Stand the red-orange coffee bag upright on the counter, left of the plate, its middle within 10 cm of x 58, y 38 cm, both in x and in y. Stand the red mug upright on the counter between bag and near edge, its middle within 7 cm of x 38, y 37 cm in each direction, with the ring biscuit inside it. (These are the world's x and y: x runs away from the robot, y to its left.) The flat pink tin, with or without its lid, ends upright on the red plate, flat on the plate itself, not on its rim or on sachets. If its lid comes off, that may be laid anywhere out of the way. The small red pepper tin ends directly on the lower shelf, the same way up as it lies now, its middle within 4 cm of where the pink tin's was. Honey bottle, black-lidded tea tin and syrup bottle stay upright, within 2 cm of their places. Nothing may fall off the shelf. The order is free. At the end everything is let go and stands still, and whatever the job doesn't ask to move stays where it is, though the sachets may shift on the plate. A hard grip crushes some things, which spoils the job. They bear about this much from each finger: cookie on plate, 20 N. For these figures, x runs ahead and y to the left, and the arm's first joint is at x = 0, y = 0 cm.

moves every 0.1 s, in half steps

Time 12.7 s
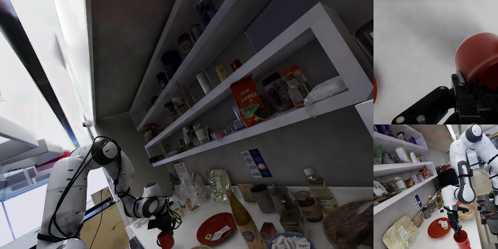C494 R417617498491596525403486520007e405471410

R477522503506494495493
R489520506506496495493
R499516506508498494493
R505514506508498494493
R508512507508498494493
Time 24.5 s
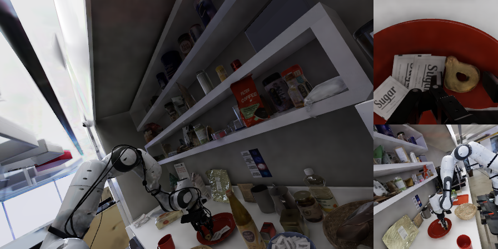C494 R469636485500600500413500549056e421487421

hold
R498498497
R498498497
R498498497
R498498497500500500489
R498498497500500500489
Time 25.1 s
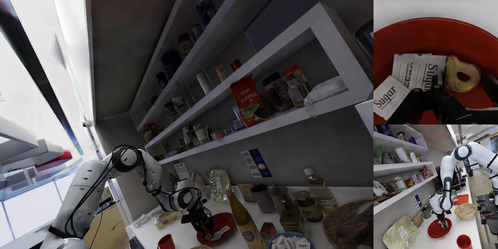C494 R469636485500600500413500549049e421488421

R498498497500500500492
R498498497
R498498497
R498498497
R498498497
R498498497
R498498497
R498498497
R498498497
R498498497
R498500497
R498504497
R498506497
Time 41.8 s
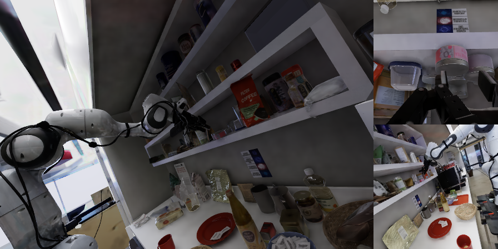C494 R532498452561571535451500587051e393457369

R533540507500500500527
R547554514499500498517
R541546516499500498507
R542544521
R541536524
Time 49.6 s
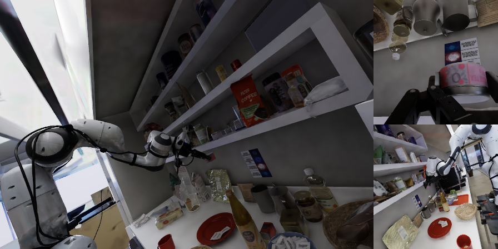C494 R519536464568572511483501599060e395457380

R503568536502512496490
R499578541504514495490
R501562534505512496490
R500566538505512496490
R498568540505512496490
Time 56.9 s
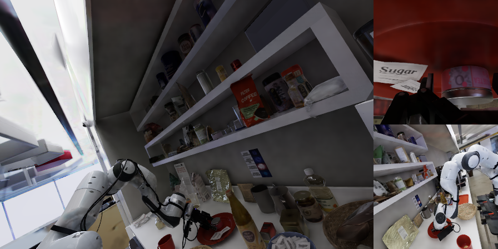C494 R488635498569571487518500598077e405502440

R501494504
R501494504
R501494504
R501494504
R501494504
R501494504
R501496504
R500496503
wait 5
R492474499
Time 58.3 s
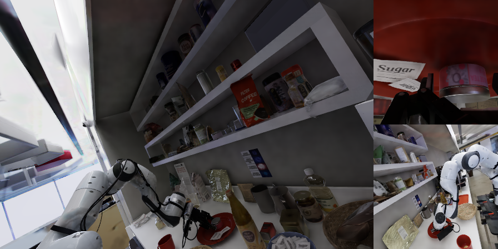C494 R488634499569571487518500598077e405501439

R483448501
R484420495499494508500
R485404487498488520500
R501422472496480534500
R515446461496474546500
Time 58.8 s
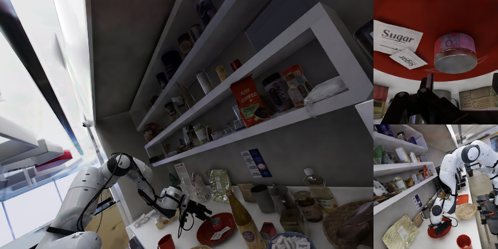C494 R487621500565575490513502599077e406492433

R530478457496470554500
R538498458495468555500
R540508464493466553500
R536512472494464551500
R538512480493464549500
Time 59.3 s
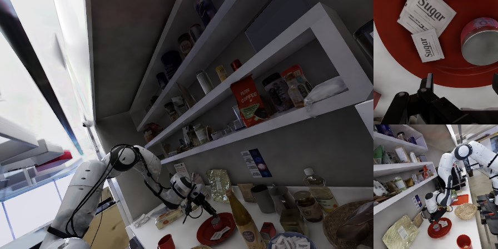C494 R495620491538592494494509599077e421487420

R543510484491464547500
R549512482487464545500
R556518484486464544500
R561526480485464542500
R567530478485466542500
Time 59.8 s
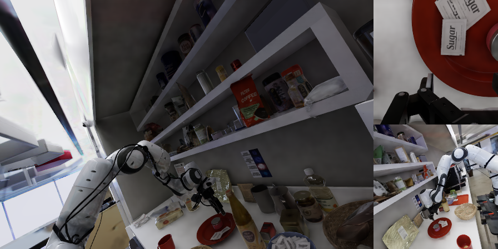C494 R502618484514598488469516594077e433491411

R575532469485466542500
R582532462485466542500
R566530477491474530500
R566530474492478526500
R564530465494478525500
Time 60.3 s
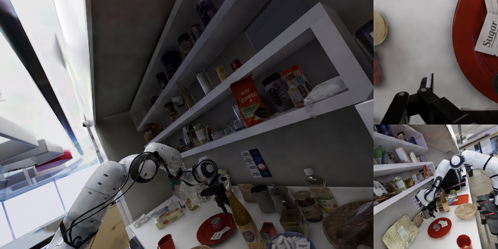C494 R512620475497597477449518584077e442502410

R568526457492476526500
R575526447494478522500
R579526441498482520500
R579526436498482517500
R566526448498486514500
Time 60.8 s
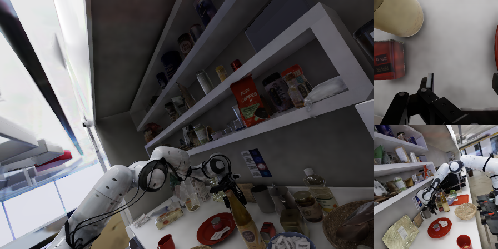C494 R523621463488595470437516576077e447512409

R564524445500488510500
R564524442502490509500
R568522432503490508500
R559520442503492508500
R555520444504492505500
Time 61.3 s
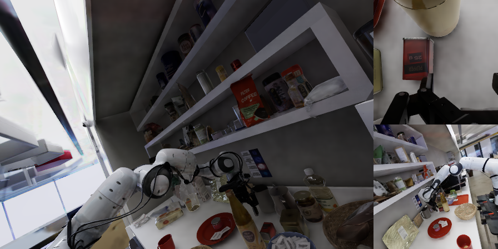C494 R532621451484594469432513572077e450518406

R549520452504494505500
R544520456504494502500
R540520461504494502500
R535518467504496502500
R532518473
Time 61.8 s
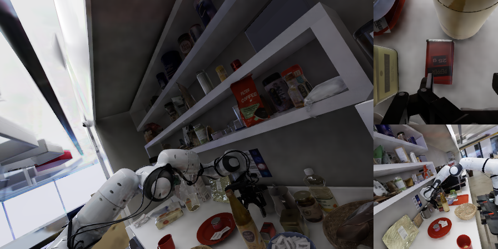C494 R537622444484594469429510570077e452520403

R529518475504496502500
R527518479
R527518479
R526518478
R526520478
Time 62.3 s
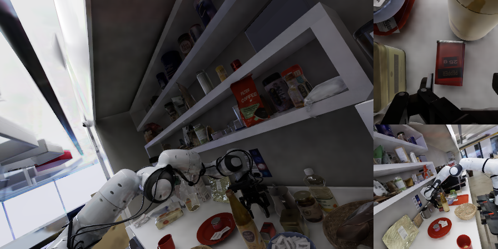C494 R539622441483594470428510569077e453521402

R524520482
R520518487
R517518489
R515518493
R515518493
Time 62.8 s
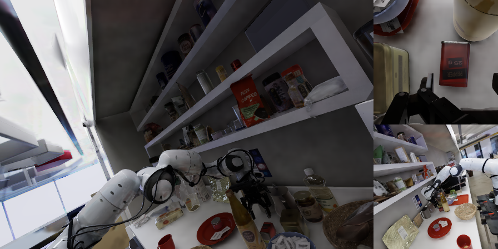C494 R540622440483594470428509569077e453522402

R515518493
R514516495
R509512498
R506506501
R502500503
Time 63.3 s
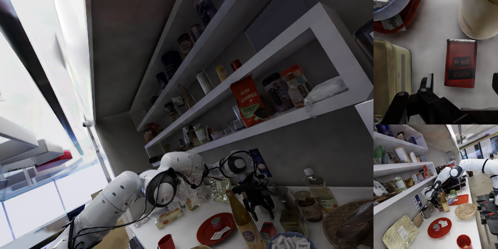C494 R542624438483594471428508569077e454524402

R501498504
R500496503
hold
hold
hold
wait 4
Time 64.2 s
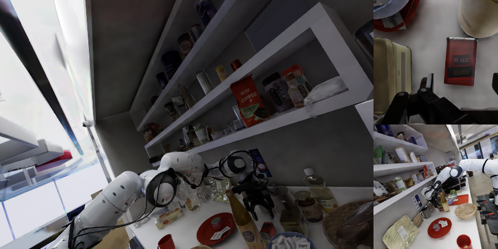C494 R542624439483594471428509569077e454525402

R495514494501502502486
R493528491502504503486
R490538487504506505489
R491538489504506505500
R495536491504506502500
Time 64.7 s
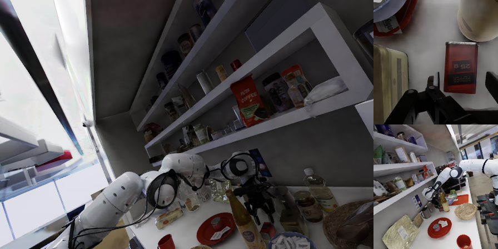C494 R541628437480594471429507570063e454526402

R498530494504506502500
R500526497504506499500
R503526498504506499500
R503526498504506499500
R503528498504508499500
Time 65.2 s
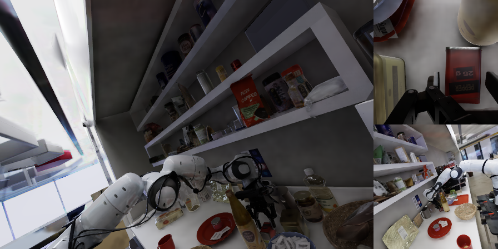C494 R539631436478594473430504572063e455528401

R504522499505506496500
R507518502505506496500
R505512504502504496500
R505510504
R504508505
R504508505
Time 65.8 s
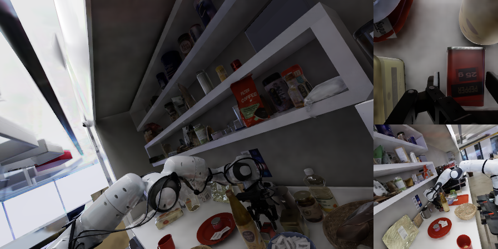C494 R540633435478594474431504572063e455528400

R502508503
R501506502
R500504500
hold
hold
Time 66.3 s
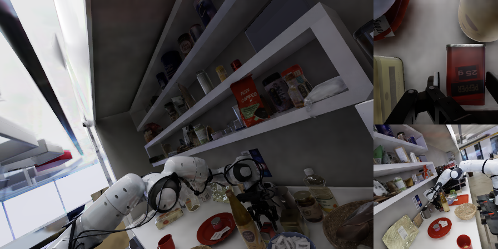C494 R540634436478594474432505573063e455529400

hold
hold
hold
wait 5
R500498497500500500460
R500498497500500500460
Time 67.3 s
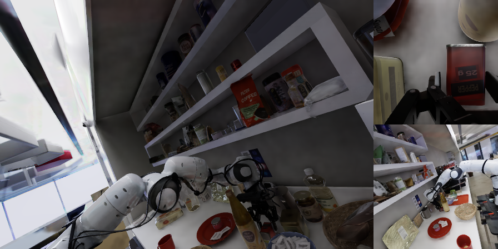C494 R540634436478594475432504574055e455529400

R500498500500500500460
R500498500500500500460
R500498500500500500460
R500498500500500500460
R500498500500500500460
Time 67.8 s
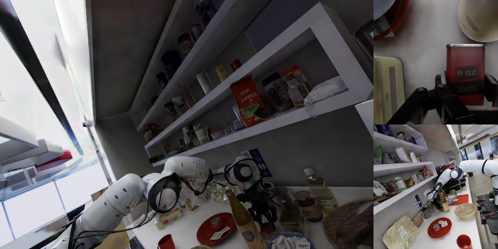C494 R540634436478594475432504574046e455528400

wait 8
R499470516
R497442532
R482436555500506500490
R463440570498510501490
R447454579498514504490
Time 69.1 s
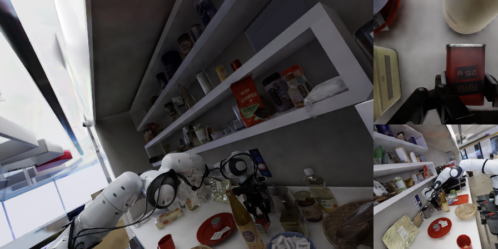C494 R539626444480595476434505575046e454525402

R453472560498512507490
R447482556498514507490
R444486559499516506490
R439484568499520506490
R447484556499516506490
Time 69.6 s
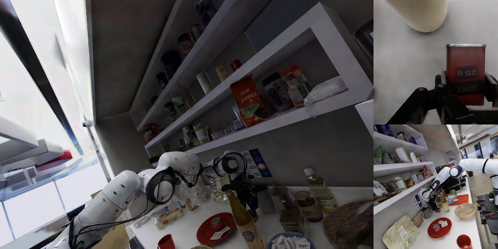C494 R531623456478595478441505580046e451523407

R447482559499518506490
R444482561501520507490
R437480569501524507490
R448484553499520508490
R451486554498530507490
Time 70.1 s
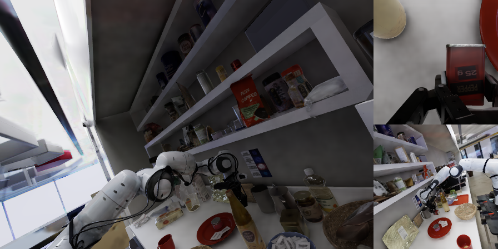C494 R523621469475595481451504587046e449522410

R453488557499540506490
R466492547501550507490
R477496538502554506490
R495502519501554504490
R508508507502556503490
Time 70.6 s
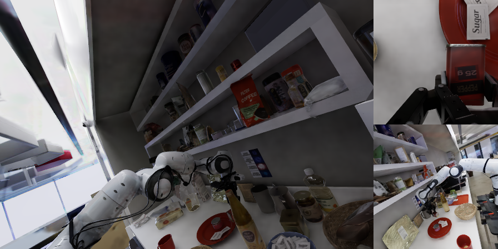C494 R518620475470595489479504598046e449522411

R521516494502556503490
R526520485502556503490
R528524481502556503490
R528524481504558502490
R525532483504554502490
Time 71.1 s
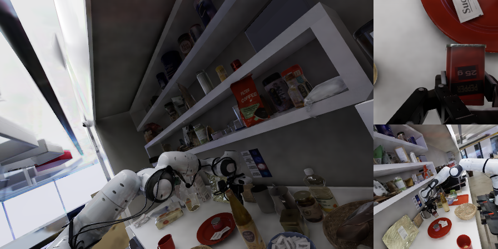C494 R524624472468595501515503599046e451522407

R521534484502548503490
R514528489502538503490
R506526498501526502490
R501524504501516502490
R498524507501510502490
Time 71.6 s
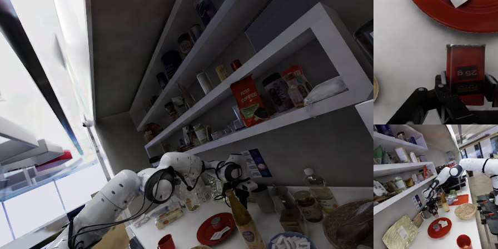C494 R527629469469595507533504594046e453522404

R499524508502506503490
R501526507504506502490
R503528508503506500490
R503530508503506500490
R503524508
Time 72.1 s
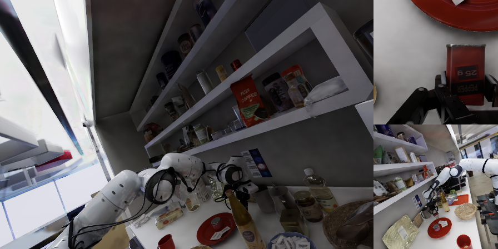C494 R527632469469595508535504593046e453523404

R503518510
R503514510
R503512510
R503512510
R503512510
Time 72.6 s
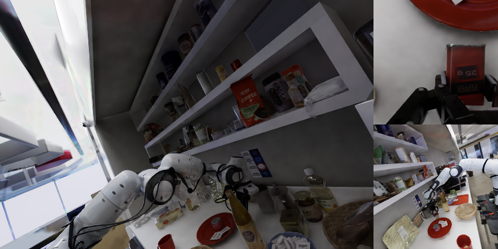C494 R526632469469595509536503593046e453523404

R505510509
R506508508
R506504508
R505500506
R504500502
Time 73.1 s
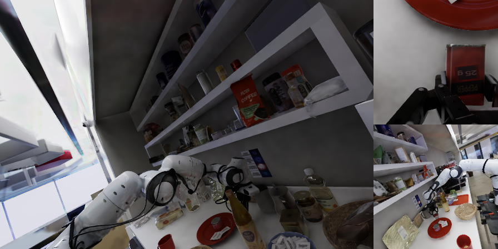C494 R527634470469595510537503593046e453525405

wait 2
R498498497
R495498496
R495498496
R495498496
R495498496
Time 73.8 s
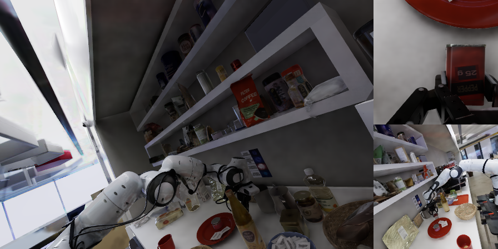C494 R527634470469595510537502593046e453526405

R495498496
R498498497
hold
hold
hold
hold
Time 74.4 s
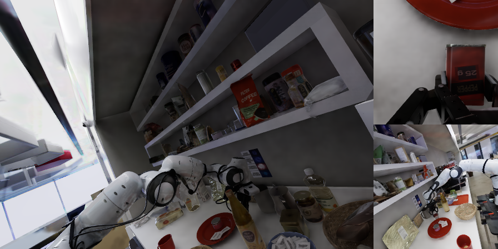C494 R527634470469595509537503593046e453526405

R500498500501500502520
R500498500500500500520
R500498500500500500520
R500498500500500500514
hold
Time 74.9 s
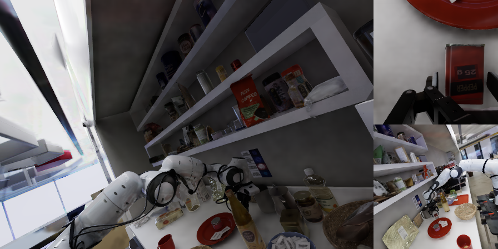C494 R527634470469594510537503593066e453525405

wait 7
R498500501497500490500
R498500501494500479500
R496500501487500464500
R489500496480500452500
R483496491475500446500
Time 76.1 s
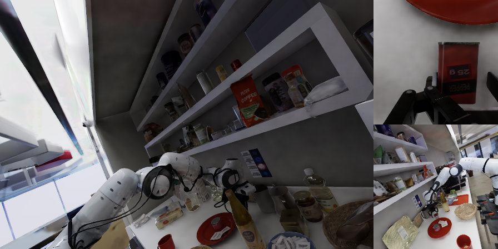C494 R529635472484598507536500593066e450518407

R477492487474502444500
R476488483477502444500
R478488482477502444500
R480488480480502445500
R482488484481502444500
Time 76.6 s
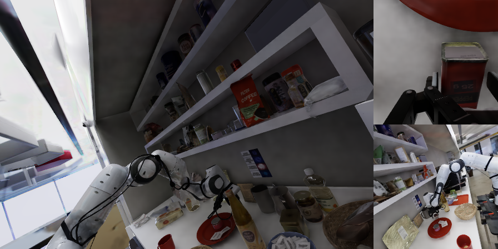C494 R528635471518598491536502593066e438507418

R481490489483502445500
R482490494484500447500
R483492498484500447500
R488494501485498445500
R492502506487498451500
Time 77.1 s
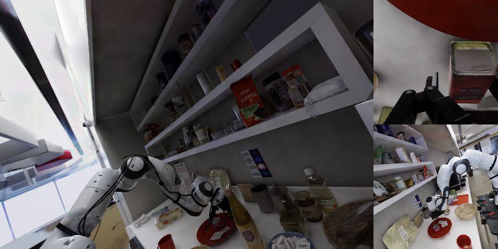C494 R527633469548585478538503593066e423505432

R493510508490496457500
R497514510495496471500
R500512510499494483500
R502510509503494490500
R503506508504494495500
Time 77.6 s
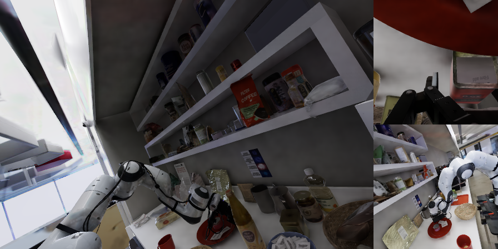C494 R527633469559576473539503592066e414510440

R500506510505494496500
R495508514505494496500
R493512511504496499500
R494510505
R494506502
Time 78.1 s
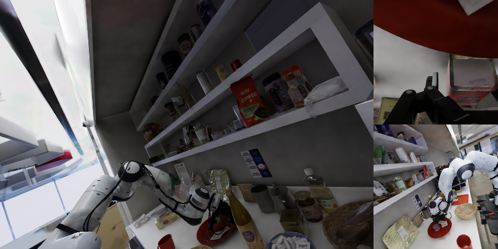C494 R527634470561576476537500593066e414511440

R496502501
hold
hold
hold
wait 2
R500498500500500500460
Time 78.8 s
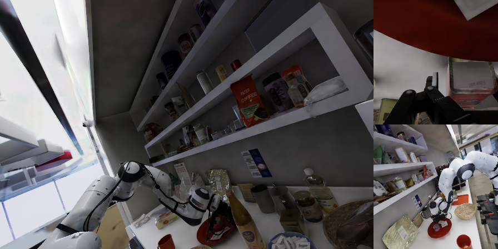C494 R527635470561576476536500593064e414511440

R500498500500500500460
R500498500500500500460
R500498500500500500460
R500498500500500500460
R500498500500500500460
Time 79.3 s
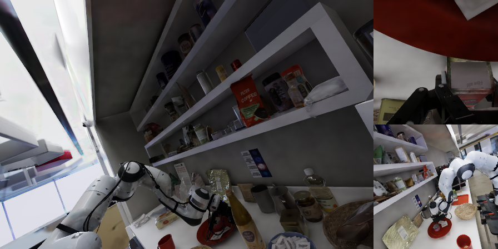C494 R527635470561576476536500593045e413511440

R500498500500500500460
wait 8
R494468502
R488438504
R483396501500496500490
R479366496498492501490
